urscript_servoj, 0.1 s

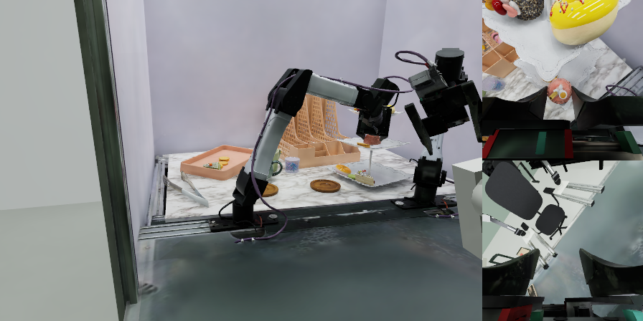R joints 140 61 62 -21 -5 27, -282 -91 297, -76 56 -34, 65 61 -45, 88. L joints -81 113 98 -19 -37 -23, 183 -210 192, 71 -54 -46, -61 -80 0, 51. Camera -875 492 478, 93 -19 -30, -20 -98 0
servoj([2.4452, 1.0691, 1.0815, -0.3605, -0.0842, 0.4627]) # right
rq_move(0) # right
servoj([-1.4214, 1.9805, 1.7043, -0.3377, -0.6531, -0.4097]) # left
rq_move(109) # left

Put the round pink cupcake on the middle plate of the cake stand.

servoj([-1.4183, 1.9865, 1.6950, -0.3129, -0.6465, -0.3986]) # left
rq_move(150) # left
